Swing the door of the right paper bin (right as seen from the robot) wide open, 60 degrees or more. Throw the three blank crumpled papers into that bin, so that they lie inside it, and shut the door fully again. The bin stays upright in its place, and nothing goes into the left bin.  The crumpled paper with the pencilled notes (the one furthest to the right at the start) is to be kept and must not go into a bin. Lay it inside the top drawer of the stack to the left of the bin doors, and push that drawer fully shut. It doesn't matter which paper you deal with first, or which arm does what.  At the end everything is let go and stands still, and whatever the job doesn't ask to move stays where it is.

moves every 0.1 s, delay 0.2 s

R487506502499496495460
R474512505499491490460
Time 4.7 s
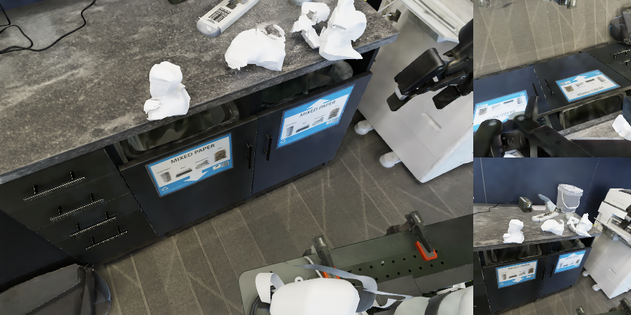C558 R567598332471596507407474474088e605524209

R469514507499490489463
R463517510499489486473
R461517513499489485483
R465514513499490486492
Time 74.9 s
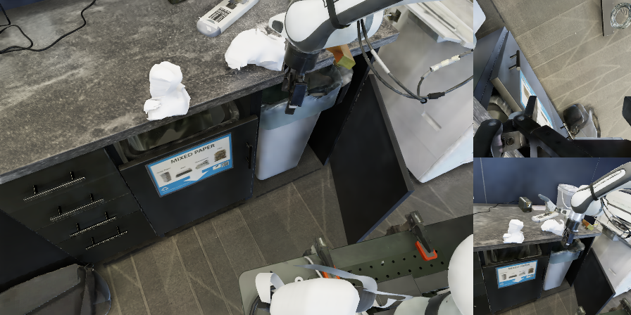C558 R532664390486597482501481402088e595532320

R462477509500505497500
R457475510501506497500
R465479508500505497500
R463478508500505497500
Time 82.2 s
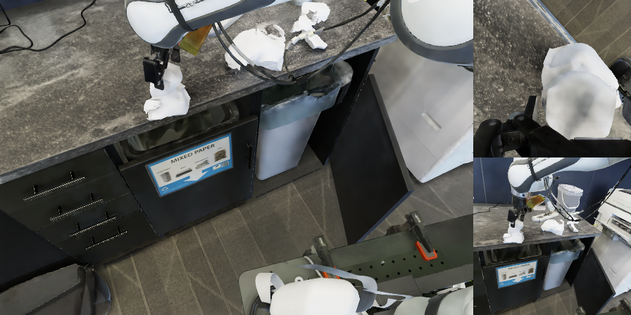C558 R461645393491599504469501405088e557542321

R493517507
R493513507
R493510508
R493508508
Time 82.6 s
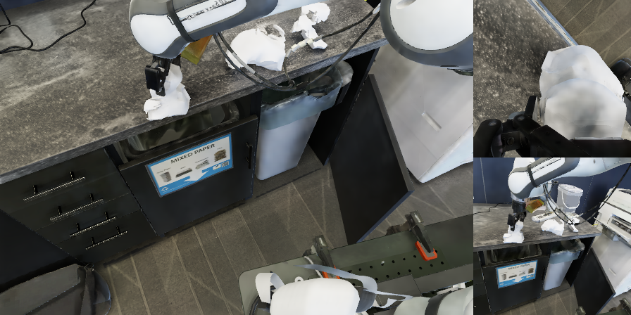C558 R461649393491599504470501405088e556544322

R494506508
R494506508502500499460
R494506508502500499460
R493506507502500499460
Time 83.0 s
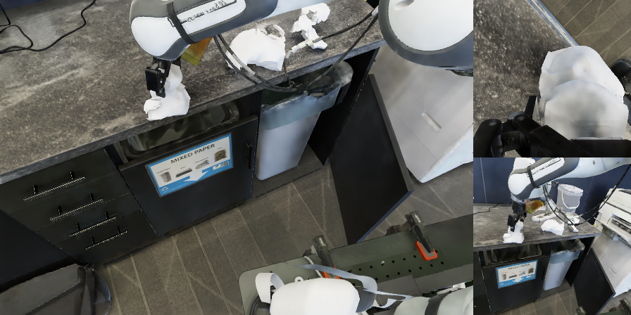C558 R461650393491599504470501405087e556544322

R494505505501500500460
R496503503500500500460
R499501502500500500460
R501501501500500500460
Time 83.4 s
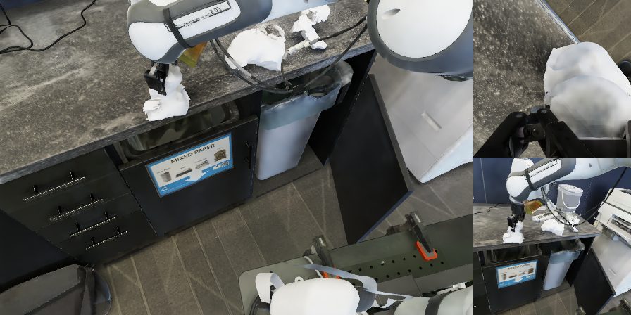C558 R459651395491599506470503405051e554546322

R502501500500500500460
R502501499500500500460
R502501499500500500460
R502501499
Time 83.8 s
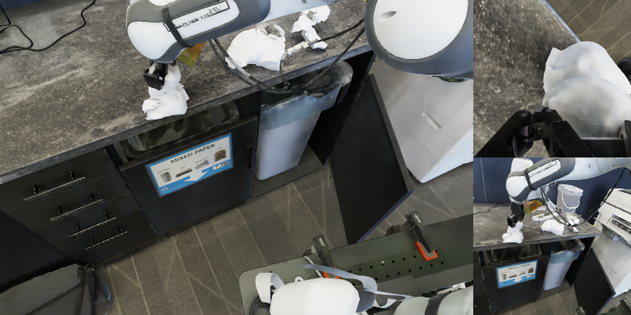C558 R459651395491599506470503405049e554546322

R502501499
R502501499
R502501499
R503495498
R503489496
R505475493
R506462490
R506464490
R507471487
R507481486497500498490
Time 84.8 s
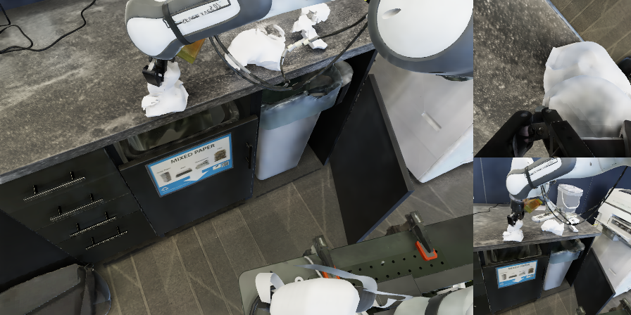C558 R458648396490599507470504405049e555545322

R507488485496500499490
R506491486496500499490
R505491487497500499490
R504491489
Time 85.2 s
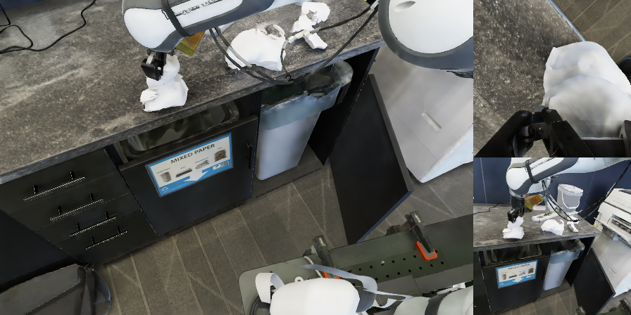C558 R459644396491599508470505405049e556543320

R503492492
R502494495
R501498498
hold
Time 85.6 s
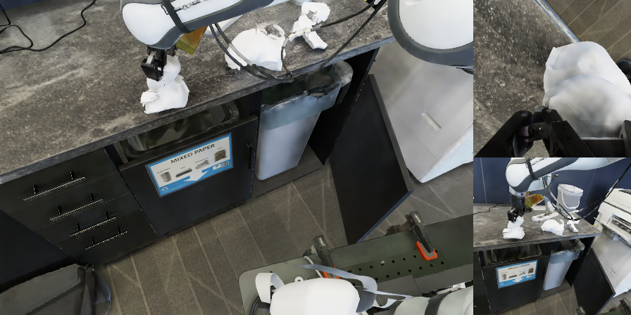C558 R460642393492599506470503405049e556541319

R499502501
R499502501
R498501502
R498501502
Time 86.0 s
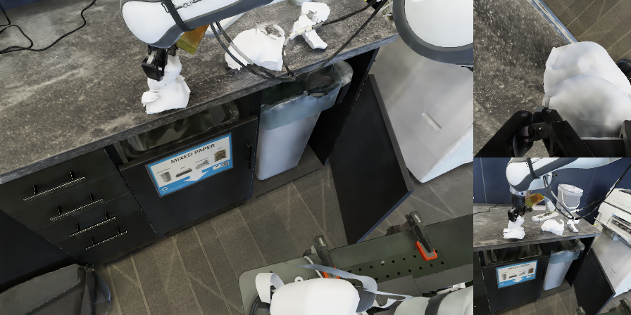C558 R461641392492600506470503405049e557540319

R498501502
R498501502
R498501502
R498501502
R498501502
R498501502
R498501502
R498501502
R498501502
R498501502
R511503495503505496490
R524505488507509490490
R537509483511514486490
R548508479515516482490
R541502482513513486490
R545500484515513487490
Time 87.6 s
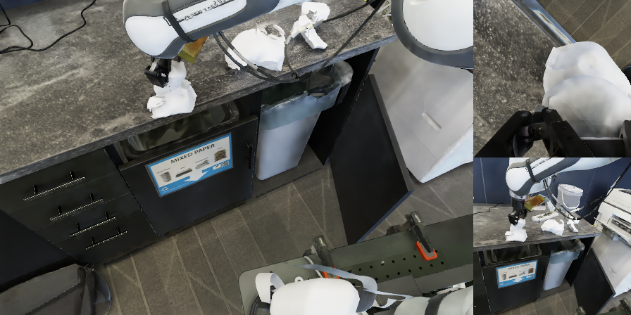C558 R466646390502599511461510408049e556538317

R550501488516513488490
R546501491515512489490
R548504491515511490490
R549506492517512491490
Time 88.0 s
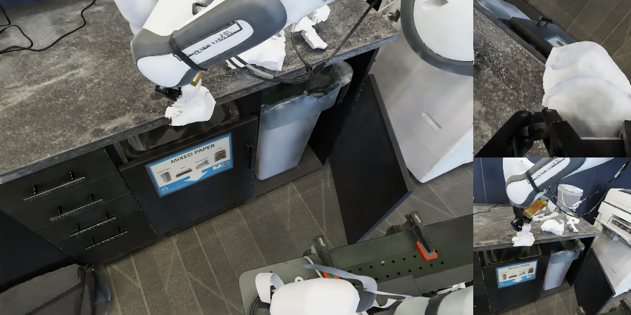C558 R476649386516597520453525415049e555533312

R547506493516511492490
R548509495517510493490
R549510497518510494490
R550511499518509495490
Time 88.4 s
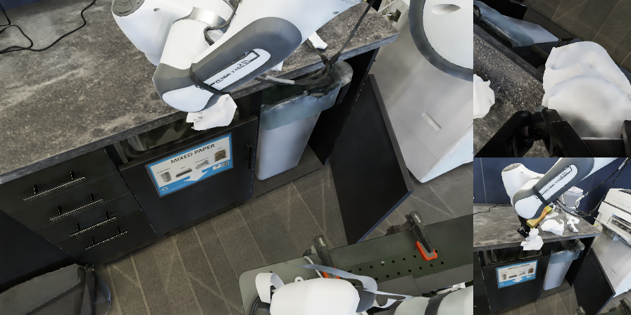C558 R487652385525592529448538423049e554530308

R550512501518508496490
R550513503518507497490
R549514505518507498490
R536507502514505500490
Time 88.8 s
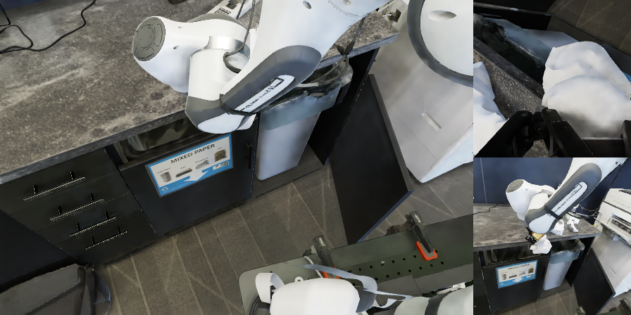C558 R501660387535584541445554437049e554529307

R533508503514504501490
R533510507515503501490
R537515510516503501490
R529512506512502502490
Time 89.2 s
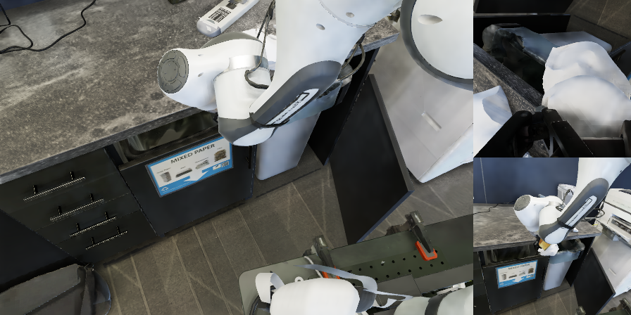C558 R512664390538578550442562447049e554530307

R528516508512501502490e493504499
R528518512514501503490e491507501
R532521515516501503490
R524518509511501503490
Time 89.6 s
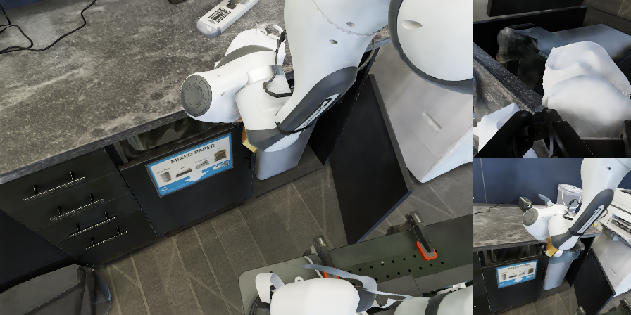C558 R521669394539571558441568457049e553531308

R523519512511500504490
R523519517513499504490
R526522523515499505490
R519518517511499504490
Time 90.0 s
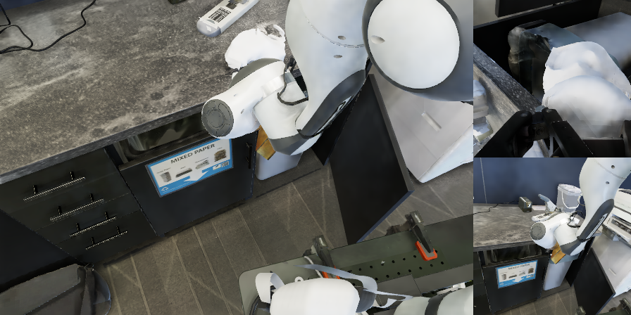C558 R529674398539565565440571464049e551535310

R516520521511499505490
R514520527513498506490
R516522533515498506490
R513518526512498504490
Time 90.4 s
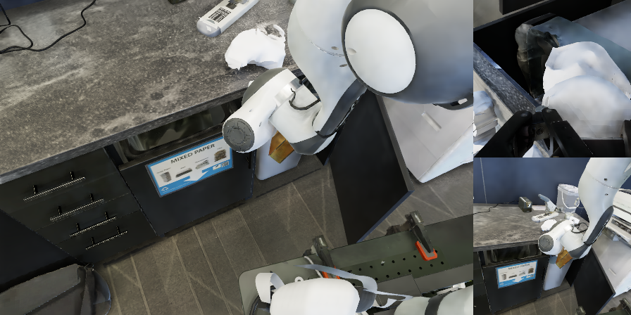C558 R536680404537559572437573472049e549540314

R512519529512498505490
R510519534513497506490
R512521540515497506490
R510517532511497505490
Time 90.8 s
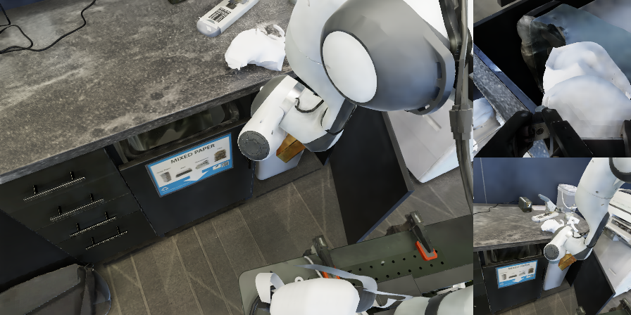C558 R541687412533551579434573480049e547548318

R508519534511497506490
R505519537512496507490
R505520543514495507490
R504517534511496506490
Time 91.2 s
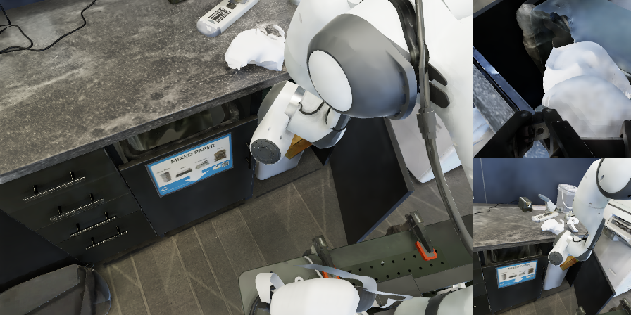C558 R545692422529544585432572487049e546557323

R502519536511495506490
R500518540511494507490
R499519546512494508490
R499515536510495506490
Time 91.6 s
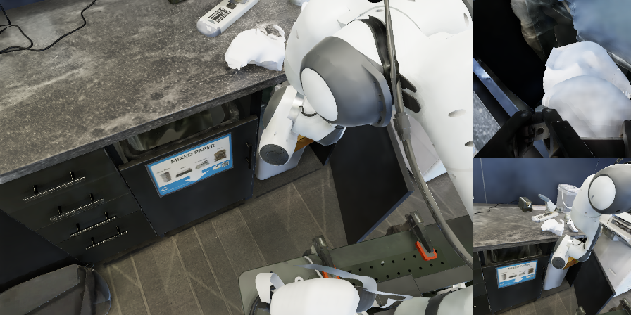C558 R546697432524536590429570492049e547567327

R498517538510495506490
R495517541510493507490
R493517544511493508490
R496515537509494507490
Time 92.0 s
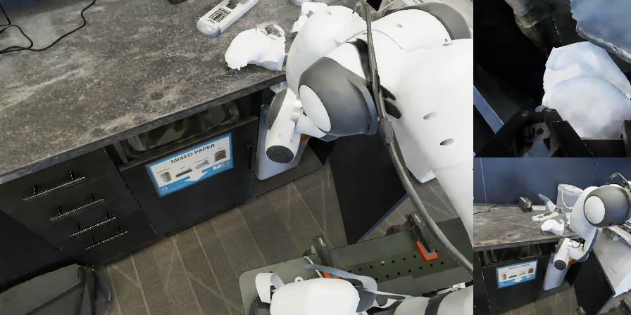C558 R547700441520530593426567495049e548576330

R496514534508494506490
R494512530508494505490
R493509528507494505490
R493508525506495505490
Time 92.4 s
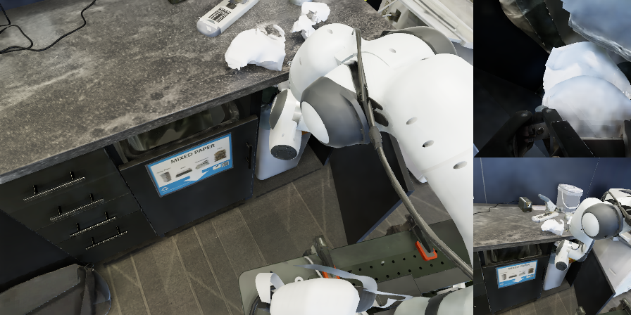C558 R546704451515523596423564497049e551587332

R494507521506495504490
R495506518505496504490
R495505516504496504490
R496505515504496504490
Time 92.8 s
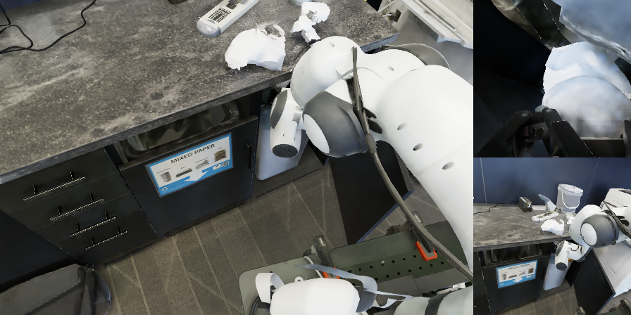C558 R545706457512519598421562498049e553595333

R496504514503496503490
R497505514503496503490
R497504510502496503535
R497503507501496503535
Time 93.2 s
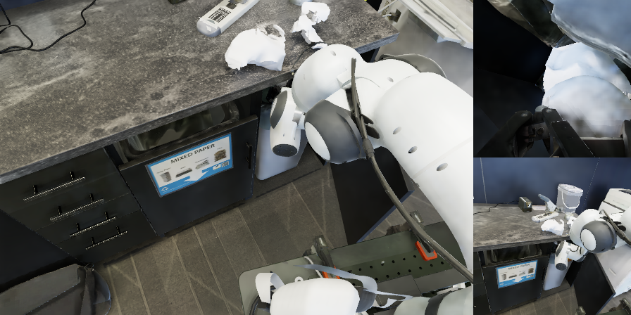C558 R544707461510516598420560499049e555599333

R497503505501497502535
R498502504500497502528
R498502503500497502519
R499502503500497502510
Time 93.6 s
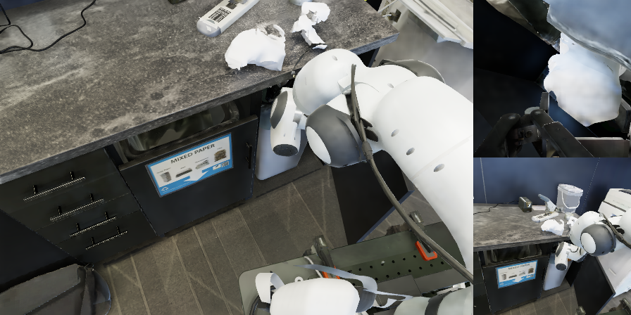C558 R544708462509515598420560499074e556602333

R500502502
R500502502
hold
hold
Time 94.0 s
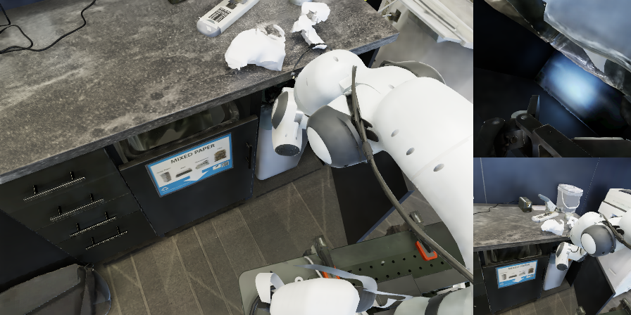C558 R543708462507514599419559497084e556602333

hold
hold
hold
hold
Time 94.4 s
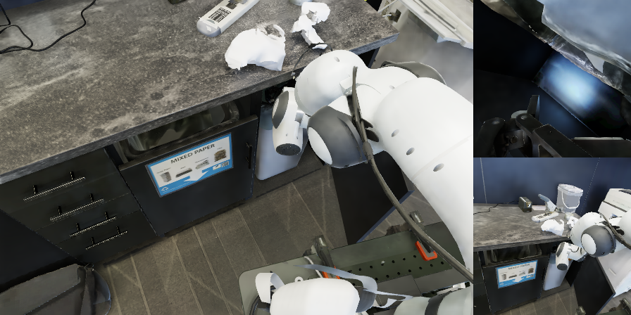C558 R543708463507515599419558497084e556602333

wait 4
R506496486497503499500
R513492473493506499500
R518488461490509498500
R521480453488511498500
R522474448486511497500
R522471444485511496500
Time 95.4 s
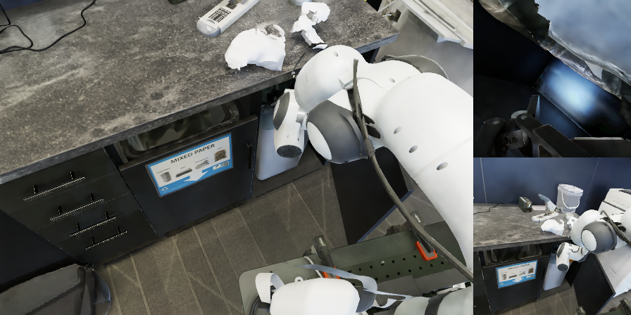C558 R546709458510519598419559496084e555597333

R521468442483509495500
R520466440482508494500
R518464440482506493500
R513458439480503492500
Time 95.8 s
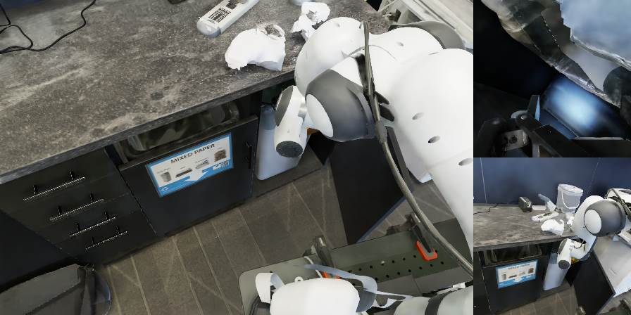C558 R551704446517533593420559494084e552579332

R507452438477500491500
R500447442476495491500
R494443446476492491500
R490441452478489492500
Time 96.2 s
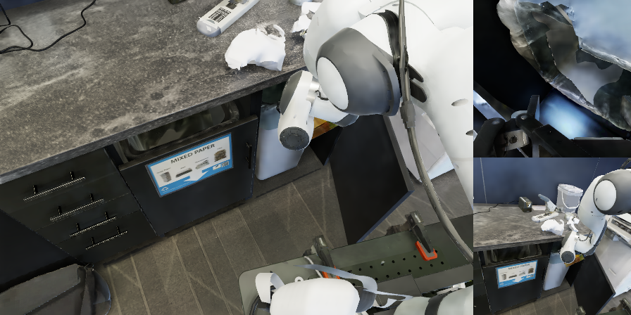C558 R552697435519548586423561483084e553563329

R488441457479487493500
R485442463481485495500e525441472
R483443468482483496500e525449474
R481444475484481498500
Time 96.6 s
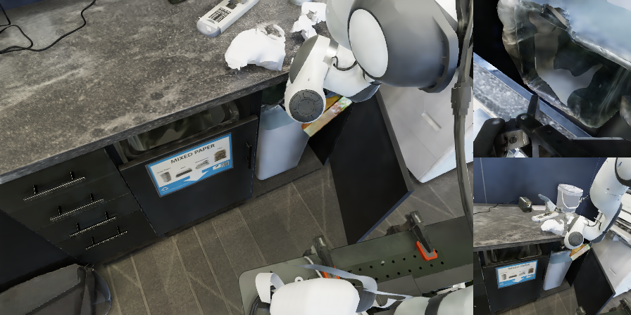C558 R547680424511567573431559457084e558544322

R481445482485480499500
R479446489488478500500
R475447497491476500500
R471449504495475501500
